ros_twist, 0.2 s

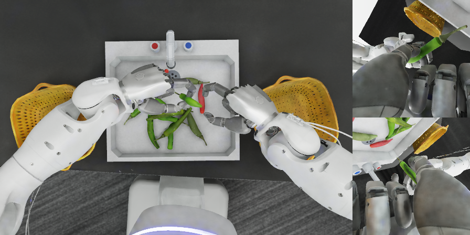R 455 -76 173, -1 71 -71, -100 -6 -5, 38, tips -48 -71 198, -46 -117 197, -24 -75 101, -4 -76 95, 16 -83 86. L 466 -26 190, -27 -80 -54, 89 -42 17, 9, tips -40 85 194, -40 100 193, -21 73 101, -1 75 98, 17 80 87. Camera 435 -1 856, -2 1 -100, 1 -100 -1

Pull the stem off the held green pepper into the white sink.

right_twist: {linear: {x: 0.081, y: 0.178, z: -0.062}, angular: {x: 1.00, y: -0.16, z: -0.26}}
right_gripper: {position: 0.038}
right_thumb: {thumb_x: 0.000, thumb_y: 0.000, thumb_z: 0.000}
right_index: {index_x: 0.000, index_y: 0.000, index_z: 0.000}
right_middle: {middle_x: 0.000, middle_y: 0.000, middle_z: 0.000}
right_ring: {ring_x: 0.000, ring_y: 0.000, ring_z: 0.000}
right_little: {little_x: 0.000, little_y: 0.000, little_z: 0.000}
left_twist: {linear: {x: 0.000, y: 0.000, z: 0.000}, angular: {x: 0.00, y: 0.00, z: 0.00}}
left_gripper: {position: 0.009}
left_thumb: {thumb_x: 0.000, thumb_y: 0.000, thumb_z: 0.000}
left_index: {index_x: 0.000, index_y: 0.000, index_z: 0.000}
left_middle: {middle_x: 0.000, middle_y: 0.000, middle_z: 0.000}
left_ring: {ring_x: 0.000, ring_y: 0.000, ring_z: 0.000}
left_little: {little_x: 0.000, little_y: 0.000, little_z: 0.000}
